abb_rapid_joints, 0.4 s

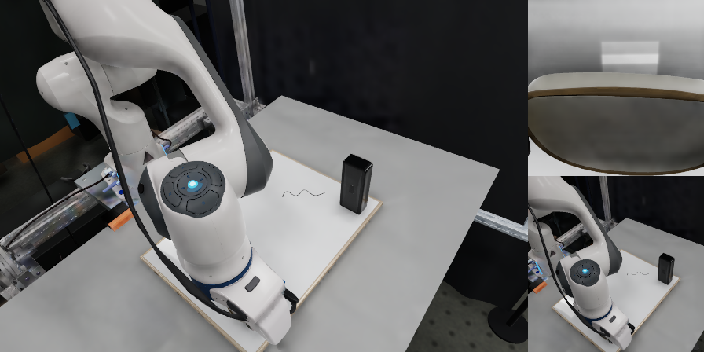R joints -15 18 -4 -127 4 145 -64, 519 -178 41, 0 2 -100, 100 -5 0, 55. Camera 761 -332 582, -50 53 -68, 78 61 -10
MoveAbsJ [-14.9,18.1,-4.1,-127.4,4.1,144.9,-64.1], vmax, fine, tool0;
g_MoveTo 55.5;

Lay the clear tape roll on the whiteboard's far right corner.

MoveAbsJ [-13.9,19.1,-5.0,-126.5,2.5,145.2,-62.5], vmax, fine, tool0;
g_MoveTo 50.4;
